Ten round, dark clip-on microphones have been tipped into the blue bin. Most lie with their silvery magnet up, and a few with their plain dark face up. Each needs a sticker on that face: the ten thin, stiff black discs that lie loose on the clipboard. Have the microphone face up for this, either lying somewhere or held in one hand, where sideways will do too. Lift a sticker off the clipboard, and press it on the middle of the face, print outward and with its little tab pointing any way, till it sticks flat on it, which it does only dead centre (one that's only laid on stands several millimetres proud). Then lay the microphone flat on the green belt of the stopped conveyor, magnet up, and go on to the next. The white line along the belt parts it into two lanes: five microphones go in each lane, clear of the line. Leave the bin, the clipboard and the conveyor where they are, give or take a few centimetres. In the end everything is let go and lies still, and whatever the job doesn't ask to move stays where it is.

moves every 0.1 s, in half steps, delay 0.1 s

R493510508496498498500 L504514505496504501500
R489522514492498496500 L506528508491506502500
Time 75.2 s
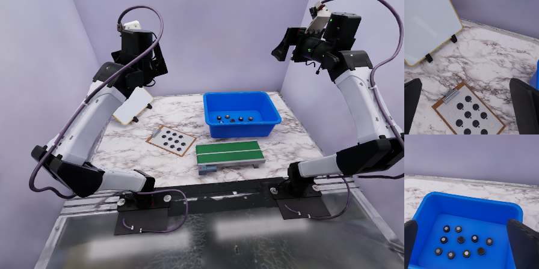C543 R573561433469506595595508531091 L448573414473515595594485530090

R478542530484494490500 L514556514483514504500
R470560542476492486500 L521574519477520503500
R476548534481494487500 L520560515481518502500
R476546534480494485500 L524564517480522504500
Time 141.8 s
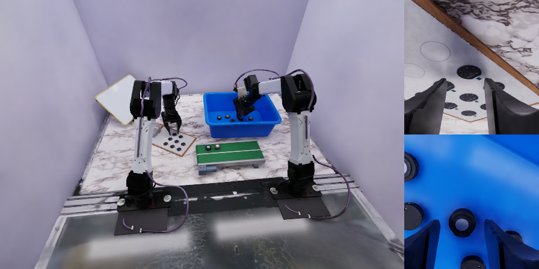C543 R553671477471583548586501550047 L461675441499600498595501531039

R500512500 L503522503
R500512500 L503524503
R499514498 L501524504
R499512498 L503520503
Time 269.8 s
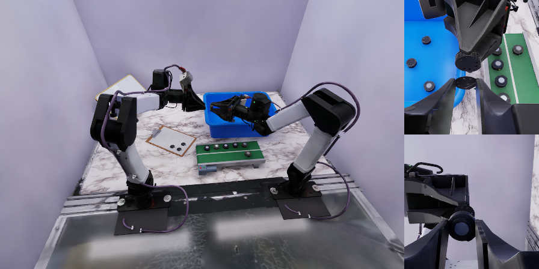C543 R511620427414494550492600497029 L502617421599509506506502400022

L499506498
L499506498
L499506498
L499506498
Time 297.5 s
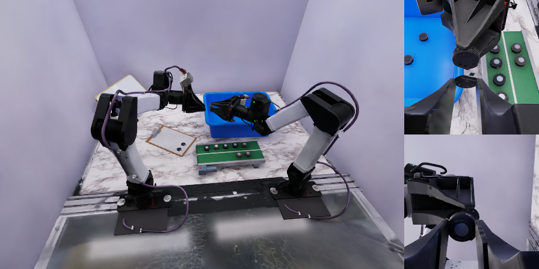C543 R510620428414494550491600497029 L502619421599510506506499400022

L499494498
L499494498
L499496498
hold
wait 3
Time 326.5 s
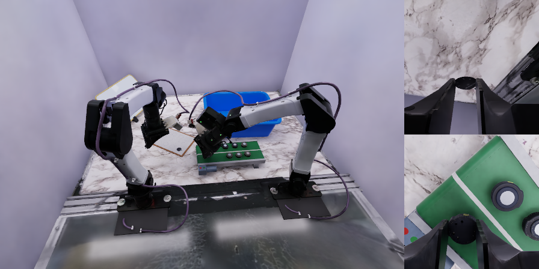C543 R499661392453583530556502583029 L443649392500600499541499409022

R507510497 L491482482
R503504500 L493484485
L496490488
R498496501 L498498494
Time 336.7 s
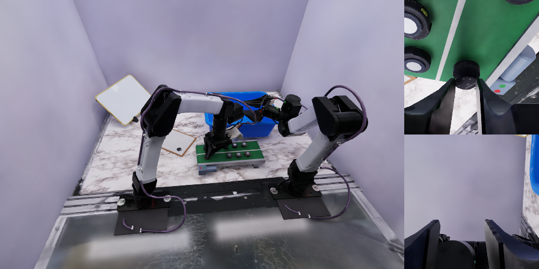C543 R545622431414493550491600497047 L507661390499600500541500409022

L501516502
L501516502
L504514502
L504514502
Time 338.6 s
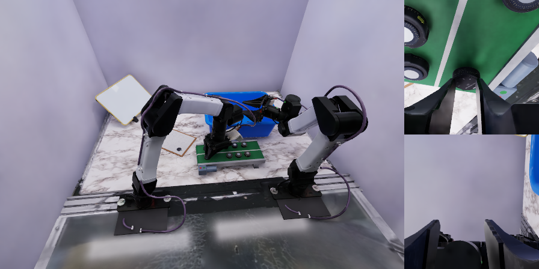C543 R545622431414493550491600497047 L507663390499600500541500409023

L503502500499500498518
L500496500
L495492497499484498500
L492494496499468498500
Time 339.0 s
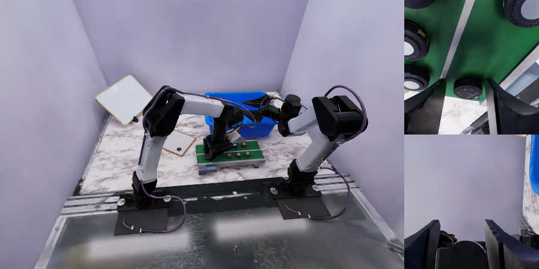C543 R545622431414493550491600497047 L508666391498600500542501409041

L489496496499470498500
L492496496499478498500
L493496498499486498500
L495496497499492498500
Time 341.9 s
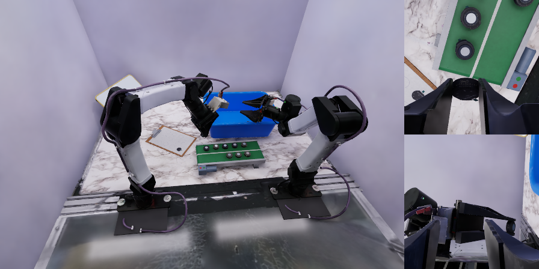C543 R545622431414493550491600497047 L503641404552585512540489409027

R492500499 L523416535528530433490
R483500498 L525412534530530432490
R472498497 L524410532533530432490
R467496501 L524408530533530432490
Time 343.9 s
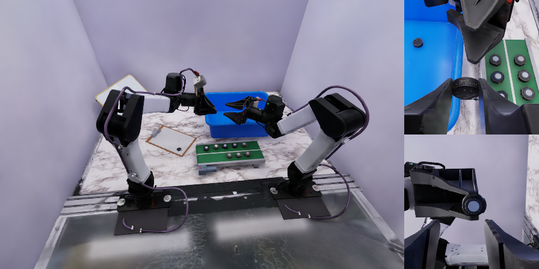C543 R525622426413495548492600495047 L515623422599511506507497400027

R492488519 L511470501509502495490
R496490521 L507470502509502495490
R495490519 L505468503509502495490
R495490519 L505470503507502497490
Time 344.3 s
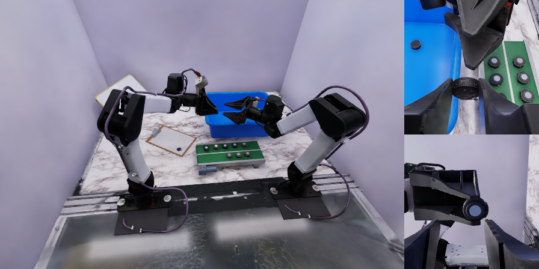C543 R524622427413495549492600496047 L515622421599511506506497400027

R497490515 L506472501507502497490
R499494508 L506472501507502497490
R500496503 L504474502507502497490
L504476502506500498490
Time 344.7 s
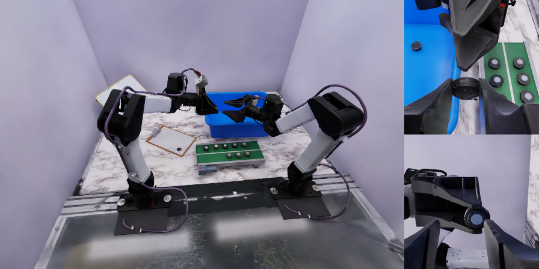C543 R524621429414494550491600496047 L516621422599511506506498400027

L501484502
L500490497
L499496498
L499496498
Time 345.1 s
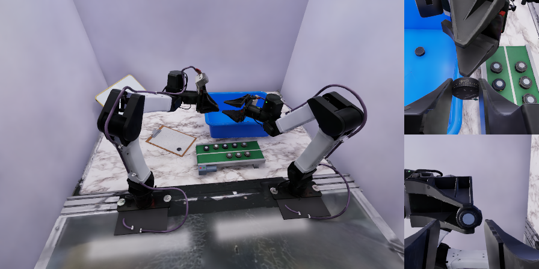C543 R524621429414494550491600497047 L516619422599510506506500400027

L499496498
L499496498
L499496498
hold
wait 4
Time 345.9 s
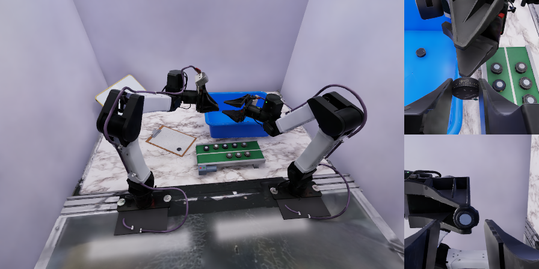C543 R524621429414494550491600497047 L516619422599509506506500400027

hold
hold
hold
hold
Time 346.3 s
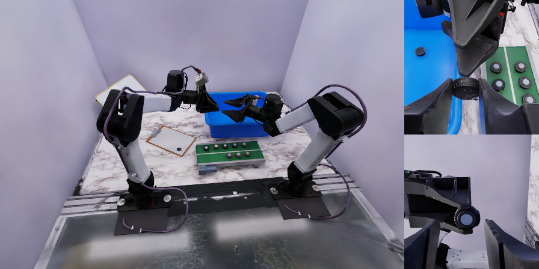C543 R524621429414494550491600497047 L516619422599510506506500400027

R489502499
R480504498
R480502498
R482500499
R486494501
R484494503
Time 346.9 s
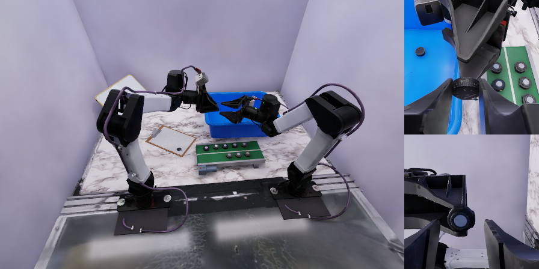C543 R521622428413495549492600496047 L516619422599510506506500400027

R484496503
R485496504
R485496504
R491496505
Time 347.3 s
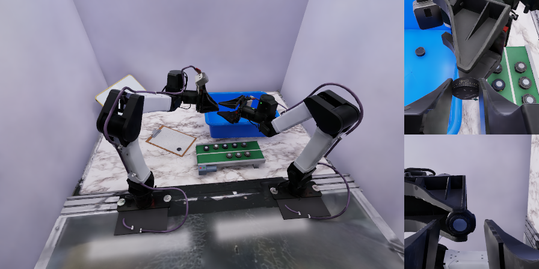C543 R517621427413494549491600496047 L516619422599510506506500400027

R494498505
R499500506
R501498504
R501498504
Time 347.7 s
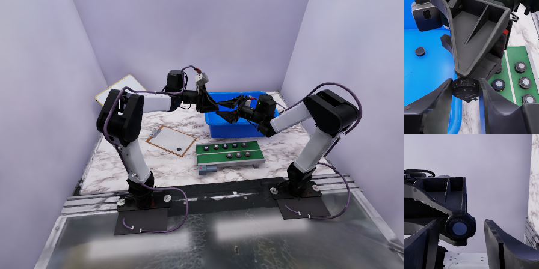C543 R517622428413494549491600496047 L516619422599510506506500400027

R501496502
hold
hold
R500498500500502500469
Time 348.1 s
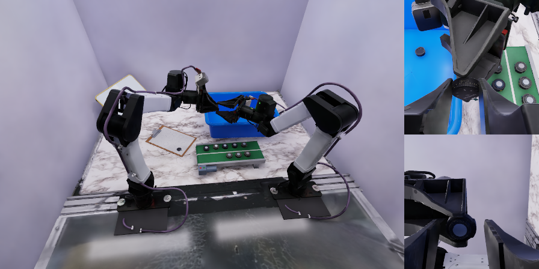C543 R517622428414494550491600496047 L516619422599510506506500400027

R500498500500500500469
R500498500500500500477
R502500499500500500488
R502500499500500500488
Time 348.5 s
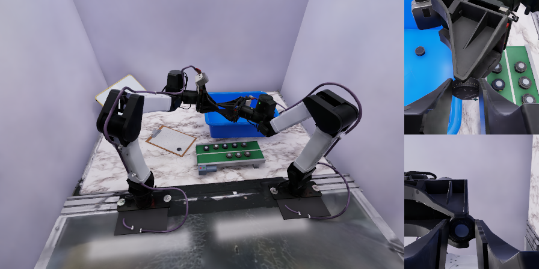C543 R517621428414494550491600497029 L516619422599510506506499400027

R502500499500500500488
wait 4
L502500499502502499530
L502500499502502499530
L499500498502502499525
L496502498
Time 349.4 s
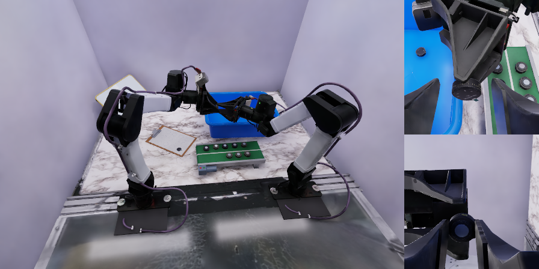C543 R517621428414494550491600497029 L516619422599509506506500400055

R507500499 L490502498
R510502500 L485502497
R516502500 L469502497
R516502497 L455500495
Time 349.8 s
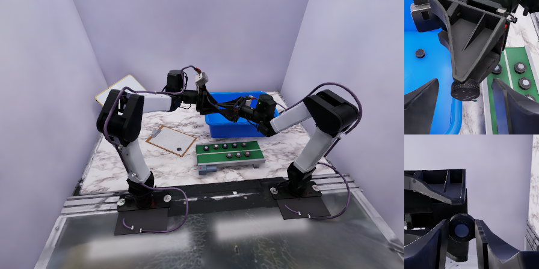C543 R517621428414494550491600497029 L516618422599509505505501400056

R515508493502496493490 L441510494491490508500
R511514488506494488490 L436520488483484514500
R505522481508490481490 L441538481471476521500
R502530477510488474490 L443556484462468526500
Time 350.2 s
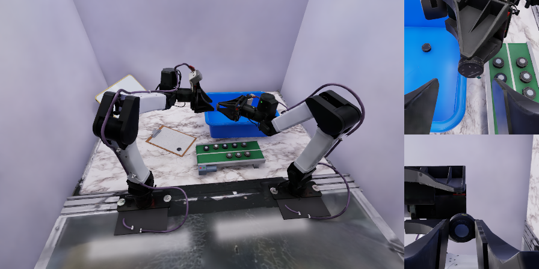C543 R518620428414494550493600500029 L509616422599510509509500400056

R500538472514484466490 L446572490454462529500
R500540469516482459490 L445580493451458532500
R499540467520480455490 L445582493450456533500
R498538468523478453490 L445580493450454533500
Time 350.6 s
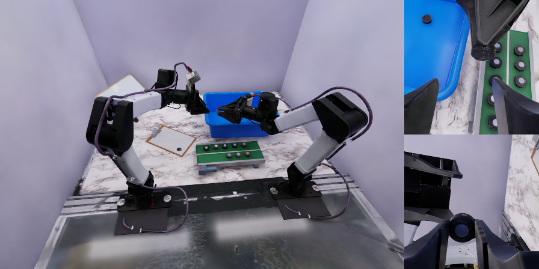C543 R518623424410503544507600507029 L504620421595522520523488404056

R498542466523478453490 L445576493451454532500
R497548464521476450490 L447572492451454532500
R497552461521476450490 L447568492452454533484
R496550457521476450490 L447562492454454532484
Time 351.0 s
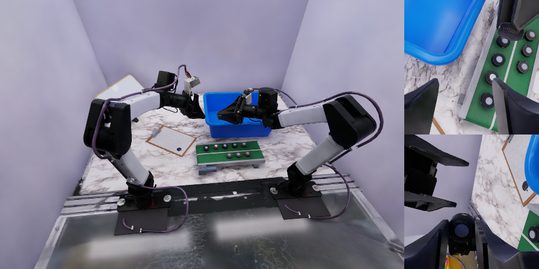C543 R517627420409518538528593523029 L497630420584542533546473416052

R498548456521476450490 L448554490457454532488
R500548459521478450490 L453552489458454531500
R504546463522480448490 L454552488456456531500
R505546465524480450490 L453554487456456531500
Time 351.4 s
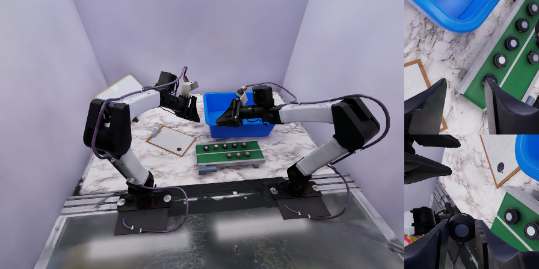C543 R515631414410532531542583536029 L493635420572557539563467430040

R508548465524480450490 L453556489456454531500
R509546467524482450490 L453564487454454532500
R509542470524482450490 L453566484452454533500
R510540471524482450490 L451562483452456533500
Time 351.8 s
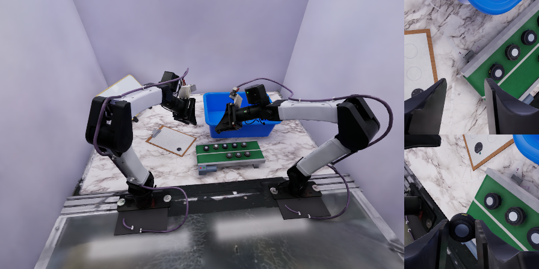C543 R514636408416548526554567551029 L488640419557572540579465449040

R511540473524484450490 L451558483454456532500
R511546473524484447490 L449556482455456534500
R513552474524484447490 L450558479455456534500
R512554477523484446490 L450556476455456534500
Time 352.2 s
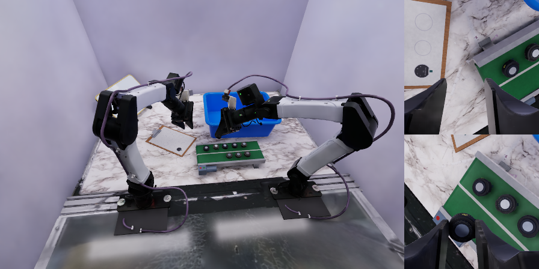C543 R513639403424560526560547565029 L483646419540585535591469472040

R514556479521486447490 L450558476455456534500
R514554479522486448490 L449556475454456535500
R515550480522488451490 L450556473455456534500
R516548485520490455490 L449556472455458534500
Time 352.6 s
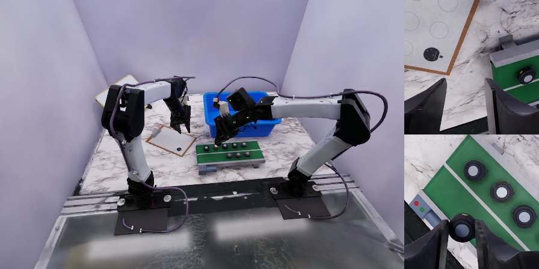C543 R512645397436572526560526575029 L479653419523594524597477494040

R515542493517494461490 L450552471460462530500
R515538496516494466490 L453546471463466527500
R513544497513496472490 L457540473469470525500
R510552497511496476490 L459536474472474523500
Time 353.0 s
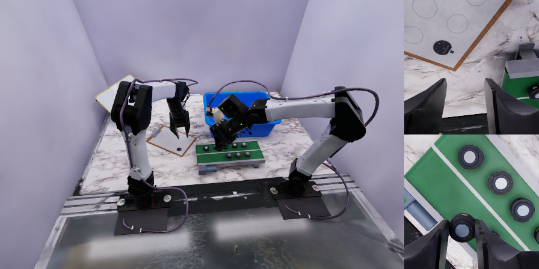C543 R513650394446579530558509581029 L476659418511599512599488511040

R510544500506500482490 L463526476477480519500
R510550502503502485490 L465530479480484516500
R510550502500502490490 L468532480483488514500
R508552501498502491490 L469536481484488515500
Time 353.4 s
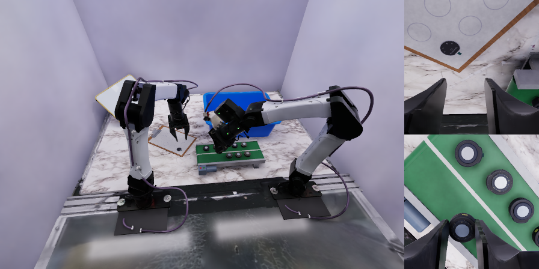C543 R513654394450581532557502582029 L474663417506600506598493519040

R509548498498502491490 L471534480486490514500
R507540499499502493490 L472536481487492513500
R507534499499502493490 L474536480488494510500
R507534499498502494490 L474540477488494510500
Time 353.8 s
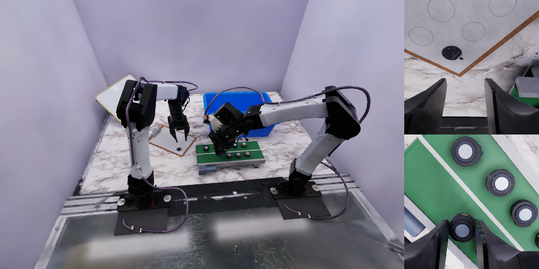C543 R513657394451581532557502582029 L474665418504600505597495522040

R509536498498502494490 L471544474486496511500
R510538497497502493490 L471544474486496511500
R510536497497502493490 L473536476486496511500
R509530498497502493490 L473530476488496510500
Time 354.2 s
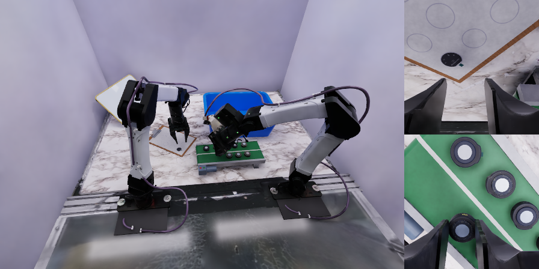C543 R513658394451581533557502582029 L474667418504600505597495522040

R509528498497502493490 L473524476488496510500
R510528497497502493490 L471524474488496510500
R510528497498502491490 L473522473486496511500
R510526497497502493490 L473522473486496511500
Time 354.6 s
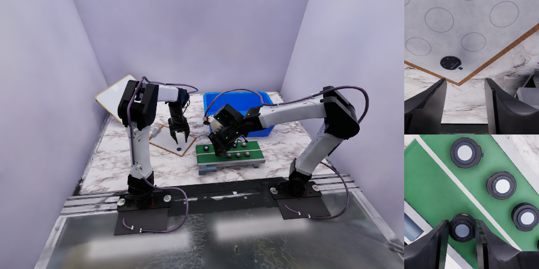C543 R513659394451581532557502582029 L474668418504600505597495522040

R507516499 L474520475488496510500
R503504500 L481514477489496509500
L489506483494498505500
L497500493
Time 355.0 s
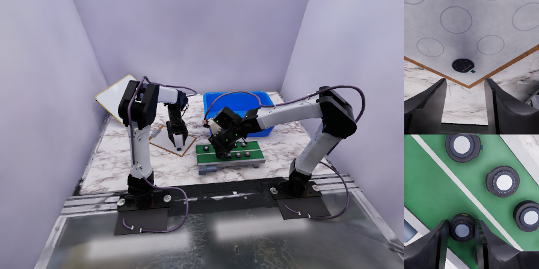C543 R514662394454583532557501582029 L470671415499600500597501524040

L500498497
hold
hold
hold
